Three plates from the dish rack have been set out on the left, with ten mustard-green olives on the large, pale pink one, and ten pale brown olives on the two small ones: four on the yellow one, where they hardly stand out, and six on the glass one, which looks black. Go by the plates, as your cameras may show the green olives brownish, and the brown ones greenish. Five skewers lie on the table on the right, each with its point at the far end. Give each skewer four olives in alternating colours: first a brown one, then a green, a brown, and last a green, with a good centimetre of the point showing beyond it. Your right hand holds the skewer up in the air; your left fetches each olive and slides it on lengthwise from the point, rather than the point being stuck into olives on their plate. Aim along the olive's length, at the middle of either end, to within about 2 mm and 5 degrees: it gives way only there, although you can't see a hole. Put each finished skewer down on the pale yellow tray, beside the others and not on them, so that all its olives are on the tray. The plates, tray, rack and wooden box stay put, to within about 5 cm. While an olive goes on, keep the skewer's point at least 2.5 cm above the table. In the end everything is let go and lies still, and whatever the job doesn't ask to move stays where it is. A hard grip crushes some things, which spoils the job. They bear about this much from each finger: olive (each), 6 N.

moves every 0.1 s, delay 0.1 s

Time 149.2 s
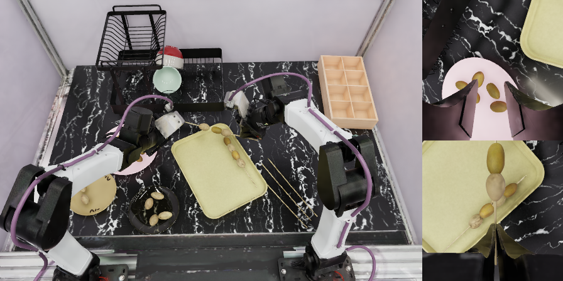C559 R524708382434573519527499596002 L454713387526567569567540437034

R500497499 L443525507481454473500
R500497499 L454526504485461476500
R500497499 L465524502488468479500
L482519500491479484500
L493517498493487489500
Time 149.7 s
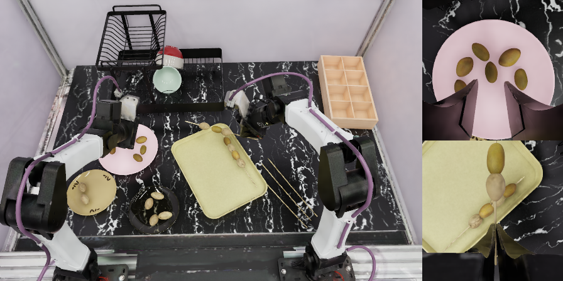C559 R524708382434572520527499596002 L432720390508574567597509478034

L501512498495494493500
L503509498496498495500
L502507499497499497500
L502507499497500498500
L501507499497501498500
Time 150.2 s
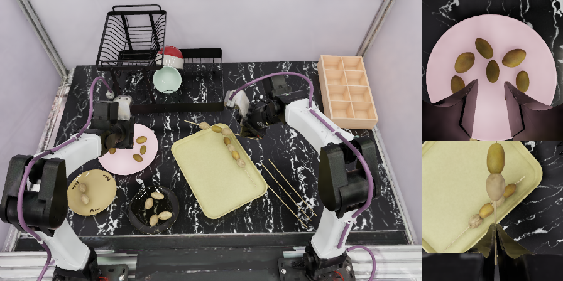C559 R524707382434572520528499596002 L431722390507575565599502487034

L501507499497501498500
L501506499497501499500
L500502500
L499499500
L499498500
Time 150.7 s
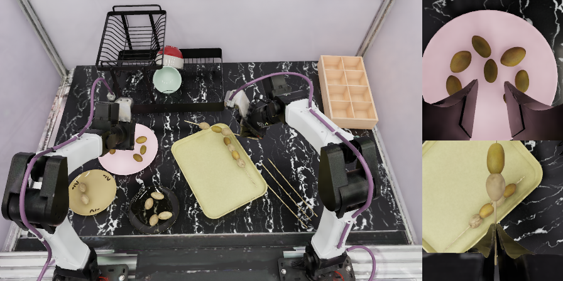C559 R524707381434572520528499596002 L431724389508577563599500486034

hold
hold
hold
hold
hold
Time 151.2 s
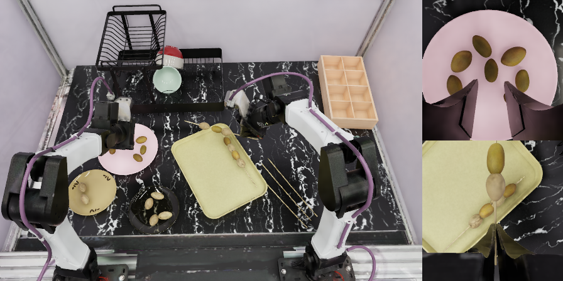C559 R524707381434572520528499596002 L431724389508577563599500486034

hold
L500499502501500500500
L500499503502500500500
L500502503
L501505503503499500500
L501510503
L501516503
L500523499
L500527496
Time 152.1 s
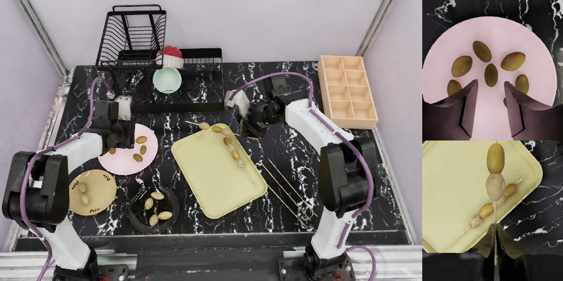C559 R524707381434572520528499596002 L431725391509576565599500486034

L499524495499499500500
L500519496
L500514497
L500511496
L499510496
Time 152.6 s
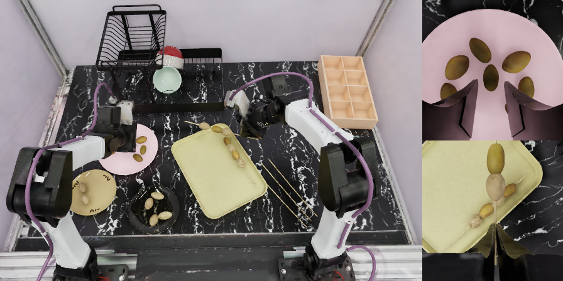C559 R524707381434572520528499596002 L431730390509576564599500486034

L499510495
L499510495
L499510494
L499509495499499500495
L500505497499499500495
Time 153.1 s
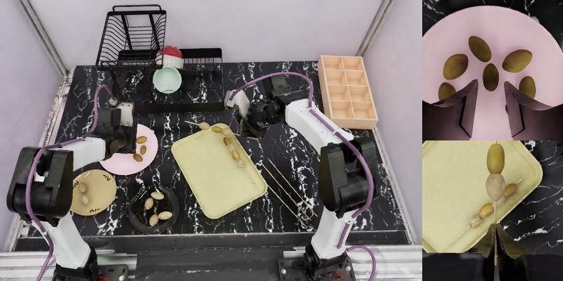C559 R524707381434572520528499596002 L431732390509576564599500487033

L500501500500500500495
L500499501500500500495
L500499501500500501495
L500500500500500501495
L500500500500500501495
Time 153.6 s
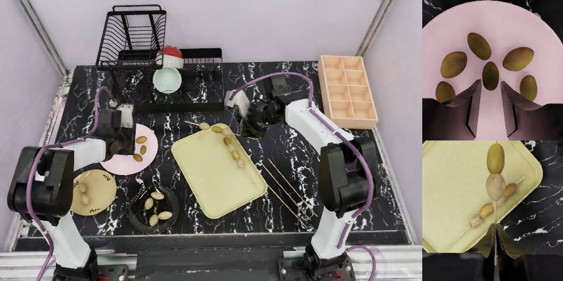C559 R524707381434572520528499596002 L431733389509576564599500487025

L500500500500500500495
L500499500500500500495
hold
hold
hold
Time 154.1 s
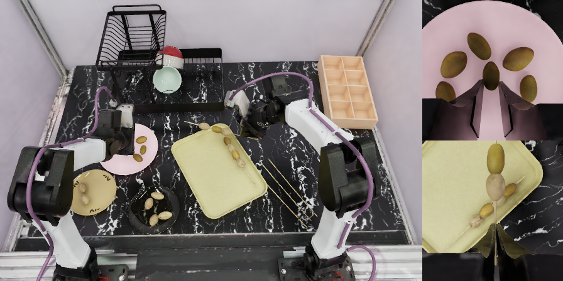C559 R524707381434572520528499596002 L431733389509576564599500487019

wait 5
L500500498499500500495
L500501496498500500495
L500496495497501501495
L499492493496501501508
L499483495497504503500
L499474497499506505500
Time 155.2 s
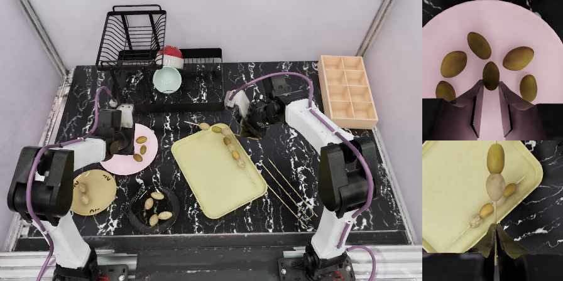C559 R524707381434572520528499596002 L431733389509577563599500487019

L504465503503515511500
L508457511508523516500
L519455518513534521500
L528458520515543526500
L535461520519549529500
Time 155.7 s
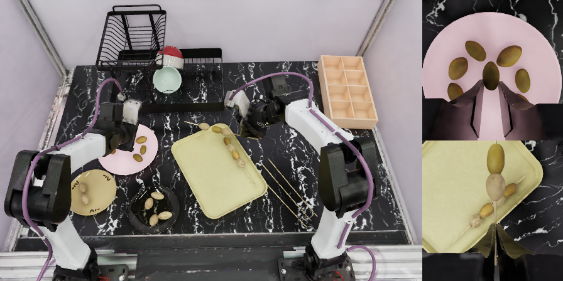C559 R524707381434572520528499596002 L434725390511577563594513468019

L539462521523552530500
L543460521529554527500
L547456522533556523500
L549456518537558519500
L551458513539558516500
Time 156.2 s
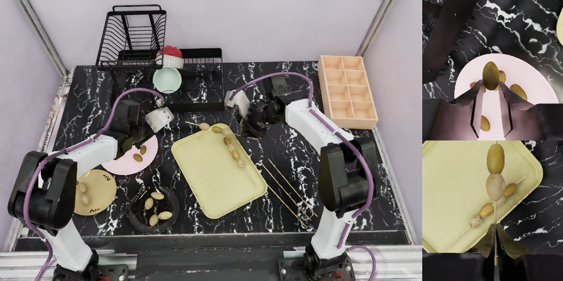C559 R524707381434572520528499596002 L448717395528568568552549430019

L550462509540557512500
L549463507541556508500
L545465506538551504500
L540471505535546502500
L532483502528536500500
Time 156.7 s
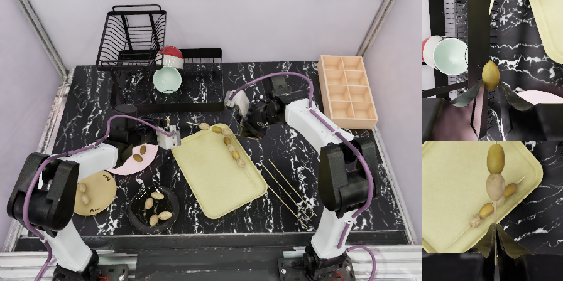C559 R524707381434572520528499596002 L463709398562547563502579439019

L528492498521530499500
L524493495516523498500
L520494493512518498500
L514494495508512498500
L510495495506509498500
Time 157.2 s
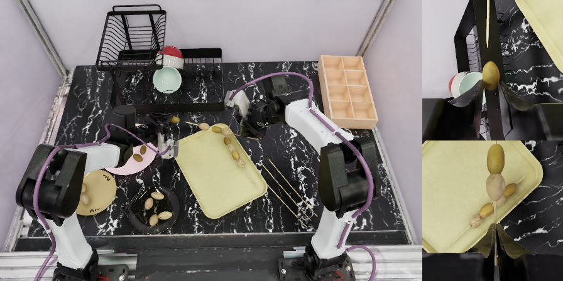C559 R524707381434572520528499596002 L471708398578536551487589457019

L507497495504506499500
L506498496503505499500
L505500495502505499500
L505500495501505499500
L504501495501504499500
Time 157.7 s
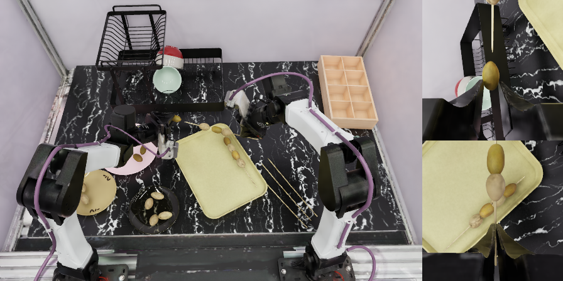C559 R524707381434572520528499596002 L472706398580533550487591461019

L502502496
L501502498
hold
hold
hold
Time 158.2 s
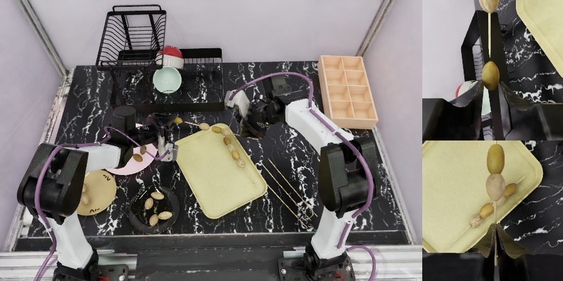C559 R524707381434572520528499596002 L473707397582532547486591462019

hold
L500500501
L502499500
L503500500500501500500
L504500500
L503500500
L503499500
L502498501
L501498501
L502498501
L502498501
L501498501
L501498501
L501498501
L501498501
L501498501
L501498501
L501498501
L501498501
hold
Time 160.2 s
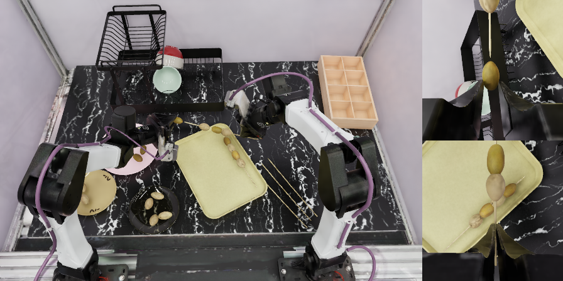C559 R524707381434572520528499596002 L473707397582532547486591462019

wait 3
L501502499
L501502499
L502503499
L501503499
L501503500
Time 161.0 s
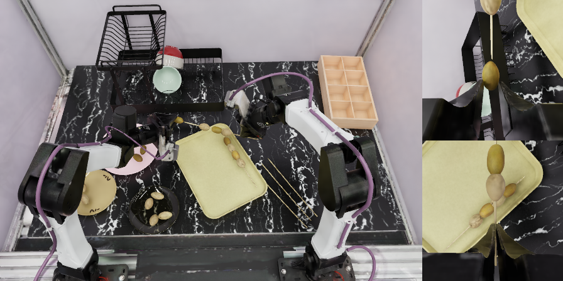C559 R524707381434572520528499596002 L474707397582532547486591462019

hold
hold
hold
hold
hold
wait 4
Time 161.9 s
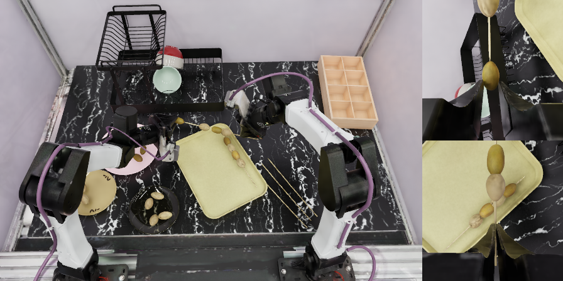C559 R524707381434572520528499596002 L474708397582532547486591462019

hold
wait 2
L499501500
L501502498499500501500
L504501497499501501500
L506501496
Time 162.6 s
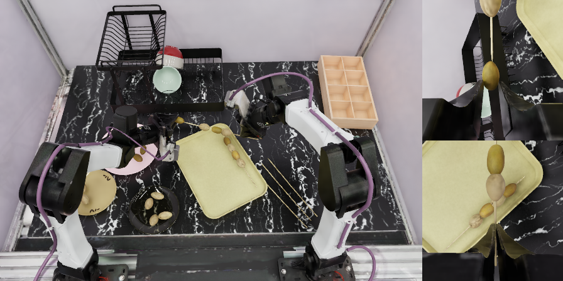C559 R524707381434572520528499596002 L474707397582532547486592463019

L507500497
L506500498499499500500
L505499499499497500500
L507500498499497500500
L508501496499497499500
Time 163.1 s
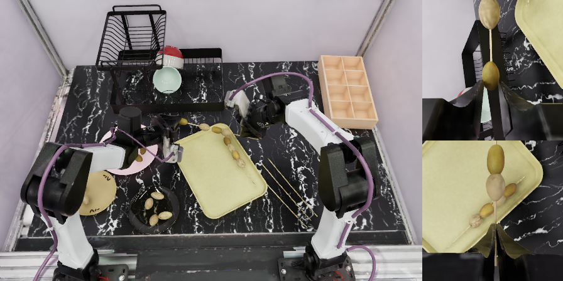C559 R524707381434572520528499596002 L477707396583532546485592463019

L506501497
L502501498
hold
L500500498
hold
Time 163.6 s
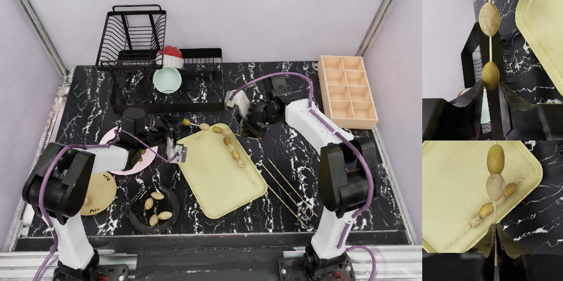C559 R524708381434573520528499596001 L479707395582533547486591462019

hold
hold
hold
hold
hold
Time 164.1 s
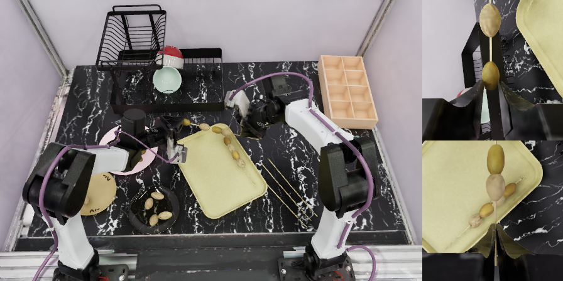C559 R524708381434573520528499596002 L479707395582532548487592462019

R499500500500500501500
hold
R498499500 L502499499
R498499501 L505499499499499500500
R498499501 L513499496
R498499501 L521499493
R498499501 L526499491500502500500
R497498501 L529497488500504499500
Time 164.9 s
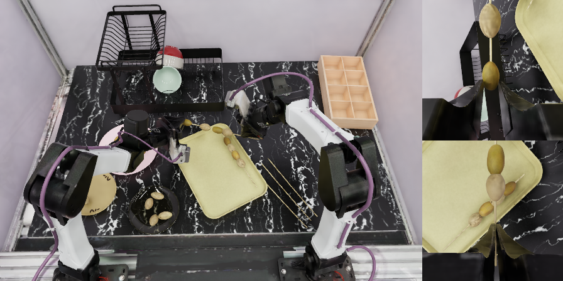C559 R525708381435573520529499596001 L481708395579533551487591460019

R496497502 L527496488501506498500
R494497502502499502500 L526495488501508497500
R494497503502498503500 L525495488501509497500
R494497503502498503500 L524495487501510497500
R494497503502498503500 L524495487501510497500
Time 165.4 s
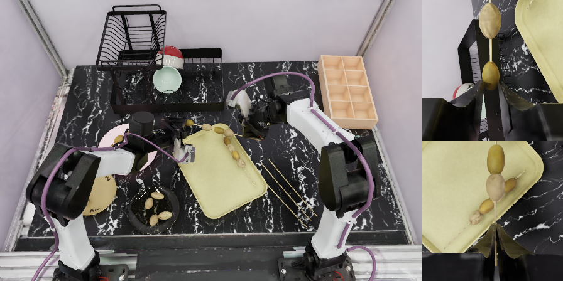C559 R526708381435574520530500595001 L482709395577535554487591460019

R494497502502498503500 L524495487501510497500
R494497502502498502500 L524495487501510497500
R495497502502498502500 L523495487501510497500
R495497502502498502500 L522495488500510497500
R495497502502498502500 L522495487500510497500
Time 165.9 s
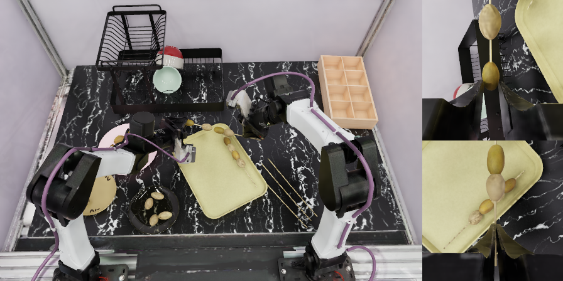C559 R526708381435574520530500595001 L482709395576535554487591460019

R495497502502498502500 L522495488500510497500
R494497502502498502500 L522495488500510497500
R495497502502498502500 L521495488500510497500
R495497502502498502500 L521495488500510497500
R495497502502498502500 L521495488500510497500
R494497502502498502500 L521495488500510497500
R495497502502498502500 L520495488500510497500
R496498502 L517495490500509497500
R498499502 L510495495500507497500
L503496499500504498500
R502501502 L500496502
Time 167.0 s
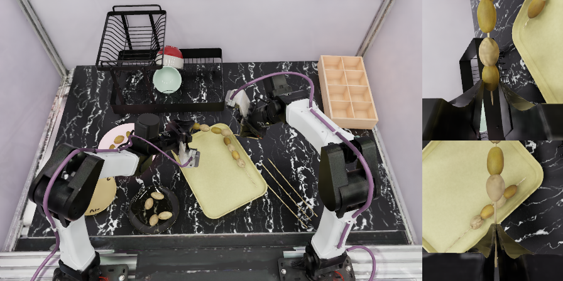C559 R523707381432571519527500596001 L488708391581533548486591461019

R504501502 L498496503
R504501502 L498497503
R504502501 L498497503
R504502501 L498498502
R504502501 L498498502
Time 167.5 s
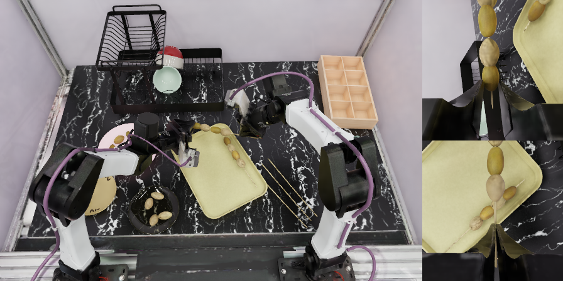C559 R523707382432571520527499596001 L488708391582533546486591461019

R504502500 L498499502
R504502500 L498499502
R504502500 L498499501
R504502500 L498499501
R503502500 L498499501
R503502500 L498499501
R503502500 L498499501
R503502500 L498499501
R503502500 L498499501
R503502500 L498499501
R503501500 L498500502
R502501499 L498500502
R502501499 L498500502
R502501500 L498500502
R502501499 L498500502
R502501499 L498500502
R502501499 L498500501
L498500501
R501501499 L498499500500498500514
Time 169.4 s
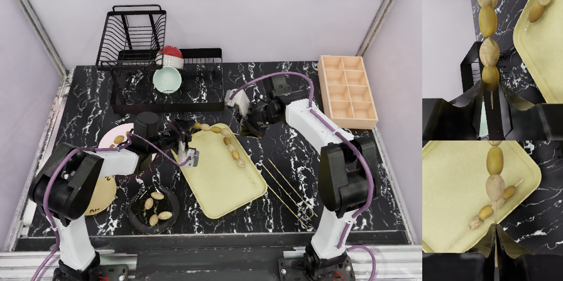C559 R523707382433571520527498596001 L488708391583532546486591461019

R501501498 L497499498500498500511
R501501499499501500500 L493501491498497501508
R499499499 L486503487495494503500
R497497504500504503500 L476510472488490505500
R497496508502508504500 L469522459479487508500
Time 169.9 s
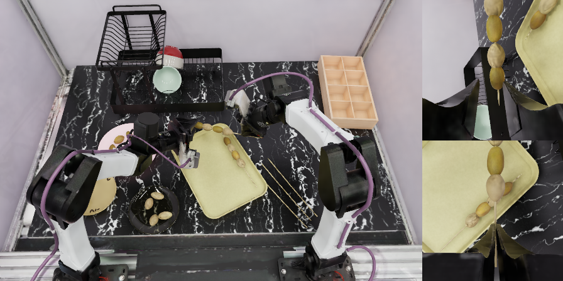C559 R525708383435573522529497596002 L490705388585531544486592462030

R497499506503518504500 L462534442468483511500
R498503500503525505500 L457542433459479513500
R500509483503535506500 L454546424452476514500
R496505474505540507500 L453549418448474515500
R493506467507543508500 L452552415445474514500
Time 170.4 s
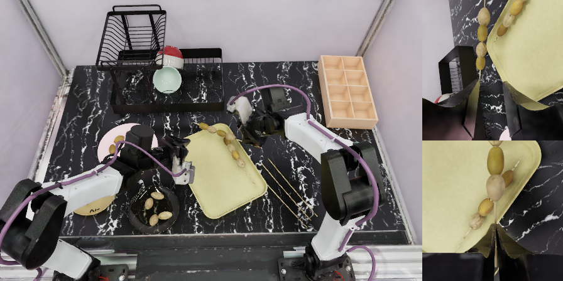C559 R526715378443575534550499586002 L484703367580546539487577437030

R492507467508544509500 L451554412444474514500
R491510472509539509500 L451554416445475512500
R491511476508535509500 L453551420448476511500
R491509488508527509500 L457549432454478510500
R492508495508522508500 L463547441459482508500
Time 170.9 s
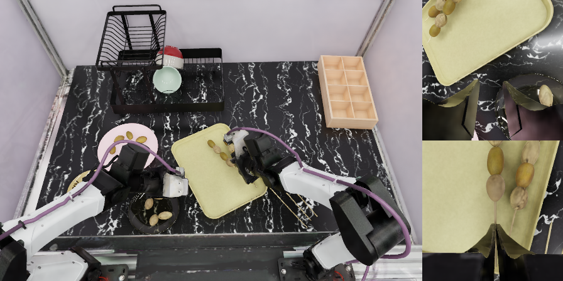C559 R522726358460575553579498561002 L475710341571566523499535406030

R496507503508516507500 L470543456467485508500
R498509506506512506500 L474539467473488508500
R500510506505508504500 L478531478481490507500
R500509504503506503500 L480528484485492507500
R499504503503504502500 L481526486488493507500
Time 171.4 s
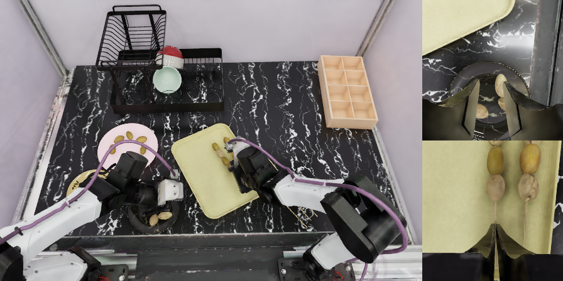C559 R521732356466572561587499549001 L471717330569572512507509401030

R500502502502504502500 L483524488489494508500
R501501502502503501500 L483523489490494508500
R501501501502503501500 L483522490491494508500
R501501501502502501500 L483521490491494507500
R501501501502502501500 L484519491492495507500
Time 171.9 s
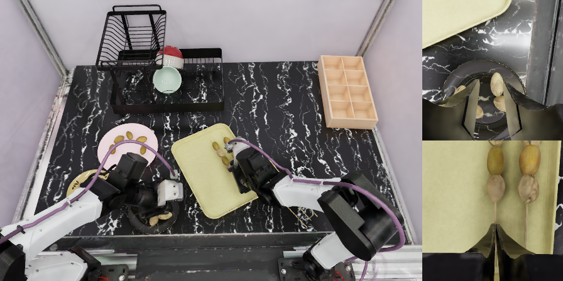C559 R521732356467571562588499548001 L470719329568573510509505401030

L487514494495496506500
L493507498498498504500
L496503501
L498501502
L499500502
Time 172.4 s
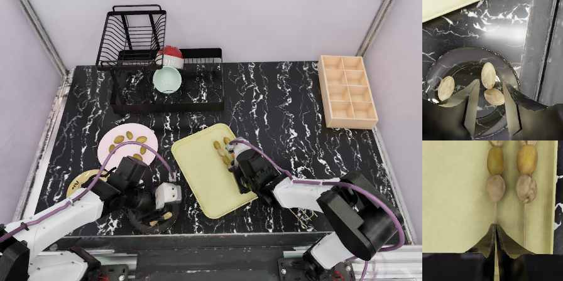C559 R521733356468570564589499546001 L466724327564577507512499401030

L500500502
hold
hold
R500500499500500500517
R500500499500500500517
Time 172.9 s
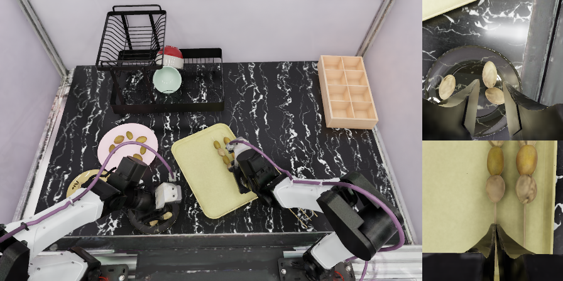C559 R521732356468570564589499546002 L466724327563577508513499401030

R500500499500500500514
hold
R502501499
R501501499
hold
R502502497498500499500
R503504496
R505503493496500498500
R507501491495500497500
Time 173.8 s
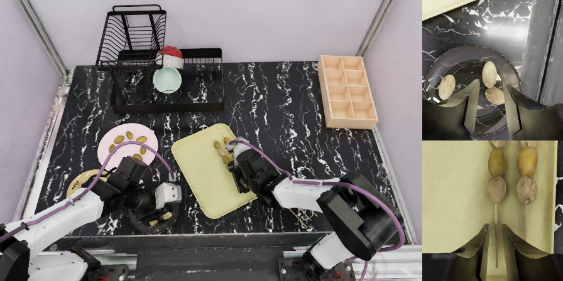C559 R521732356467569564589499546017 L466724327563577508513499401030

R508493488495500496500
R508483488496499497500
R507472486496497498500
R507467486496496498500
R515470482492493496500
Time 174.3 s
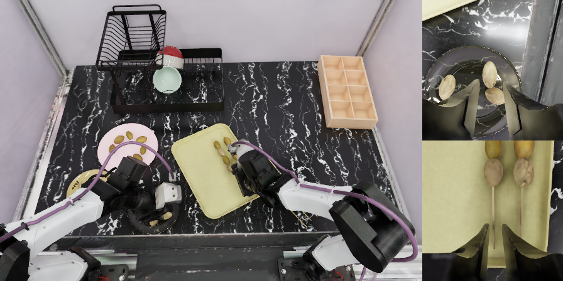C559 R524729352470573561589498546017 L466724327563577508513499401030

R525477476489491494500
R543489471483489490500
R559497468480490487500
R570502467478490486500
R573504465477489486500
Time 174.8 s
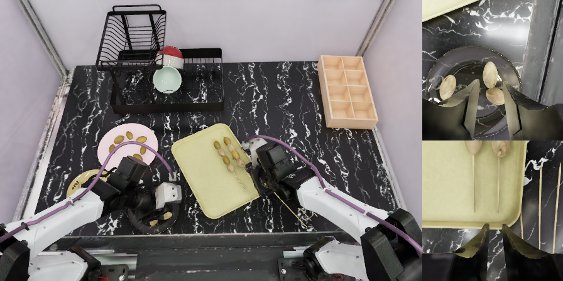C559 R538723346475582551587497549017 L466724327563577508513500401030

R573504467477490487500
R571503470478491488500
R560505475479492491500
R552508477480493492500
R534510481483493496500
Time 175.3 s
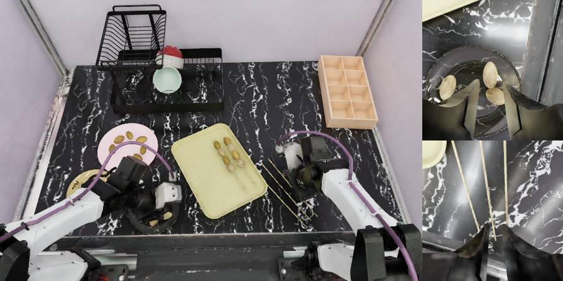C559 R567726338491595529588494547017 L466724327563577508513500401030

R522509485487494498500
R510505491491494499500
R504502494494495500500
R502499496496496501500
R501497497497497501500
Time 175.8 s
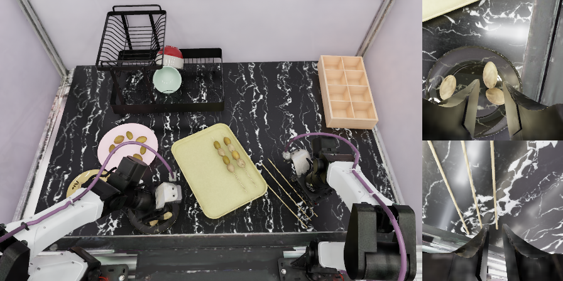C559 R574730334493598516586498551017 L466724327563577508513500401030

R501496497497497501500
R501496497497498501500
R500496497497498501500
R500497498
R500497498
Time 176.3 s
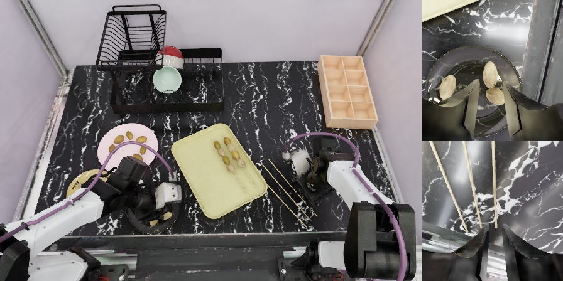C559 R575729333493599515585498552017 L466724327563577508513500401030

R500499498
hold
hold
hold
hold
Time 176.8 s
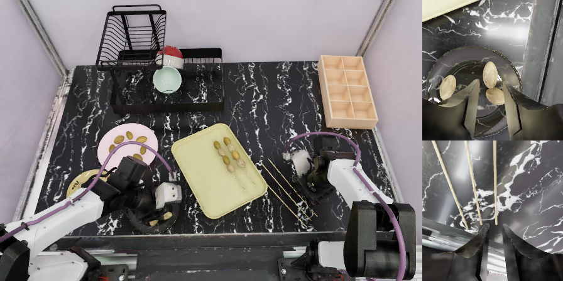C559 R575729333493599513585499553017 L466724327563577508513500401030

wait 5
R498501505502500501500 L500500501
R498503508 L500501502501499499500
R496508512 L501504503
R494512514 L501506503
R492514516 L500511500
R492514516503500500500 L499514499
